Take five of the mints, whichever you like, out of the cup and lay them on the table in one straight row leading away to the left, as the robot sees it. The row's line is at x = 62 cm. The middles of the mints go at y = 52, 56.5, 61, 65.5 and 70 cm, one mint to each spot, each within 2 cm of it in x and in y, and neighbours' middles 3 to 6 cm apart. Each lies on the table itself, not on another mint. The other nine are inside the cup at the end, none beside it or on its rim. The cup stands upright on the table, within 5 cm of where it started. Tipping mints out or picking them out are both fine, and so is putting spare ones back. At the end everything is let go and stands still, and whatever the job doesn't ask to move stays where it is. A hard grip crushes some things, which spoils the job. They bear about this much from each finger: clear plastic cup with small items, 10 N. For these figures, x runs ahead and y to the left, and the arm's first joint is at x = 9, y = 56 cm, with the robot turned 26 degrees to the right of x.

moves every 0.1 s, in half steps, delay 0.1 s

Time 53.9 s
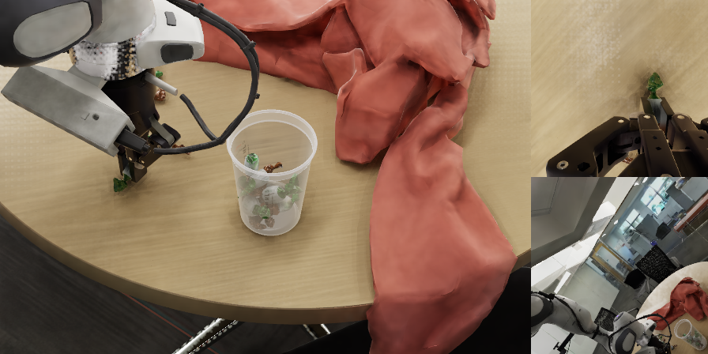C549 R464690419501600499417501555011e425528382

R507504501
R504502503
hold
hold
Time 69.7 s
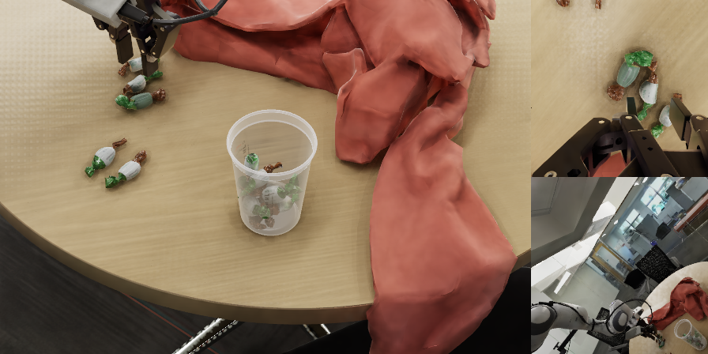C549 R462684458501600499419502558037e412537391

hold
hold
R497500499501490502493
R496502500501480502493
R496502500501472502495
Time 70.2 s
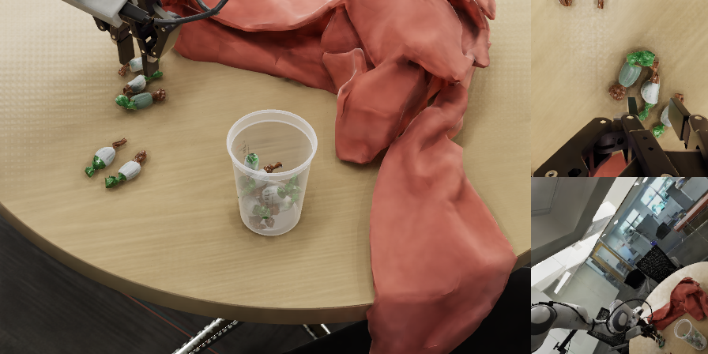C549 R462684458502600498417502556029e412537391

R494504501502466504500
R495514503502472504500
R495522503502482504500
R496526505504488503500
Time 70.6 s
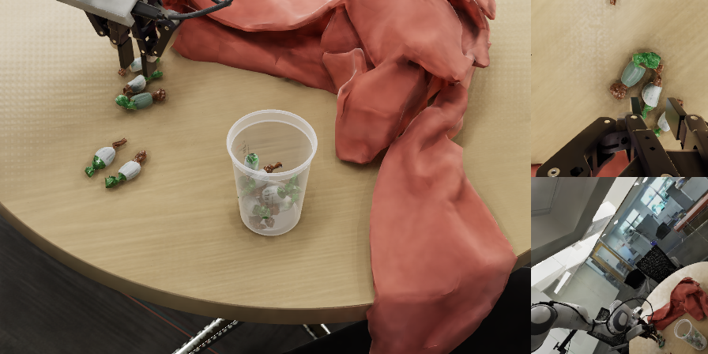C549 R462685457502600497411503546029e413538391

R496528506504492503500
R498528510504494503500
R500526513505494502500
R500526513505494502500
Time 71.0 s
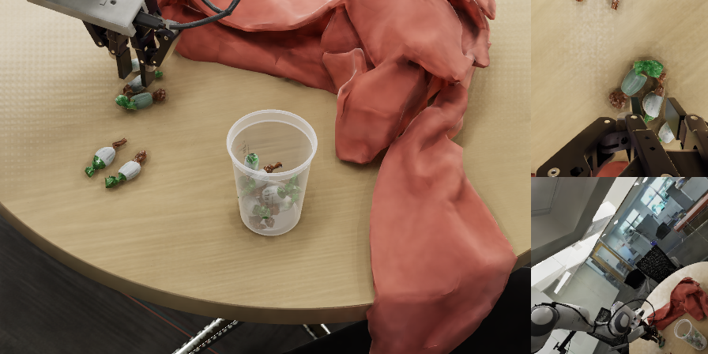C549 R461688456502600496411503545029e413540391

R500520513505494502500
R502518513505494502500
R502516513505494502500
R502512513505494502500
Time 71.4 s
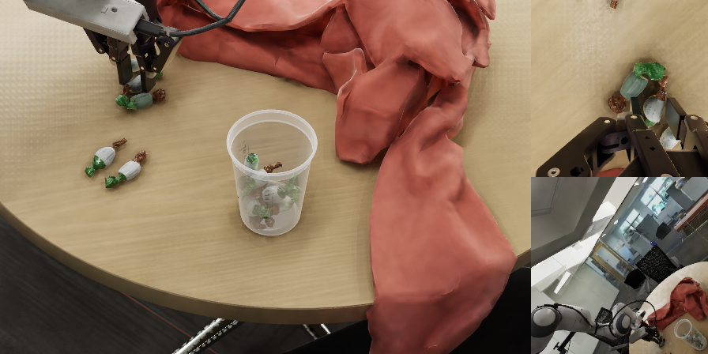C549 R461690456502600496411503545029e413542391

R502510513505496502500
R500506513505496502500
R500506513505496502500
R499504512505496502500
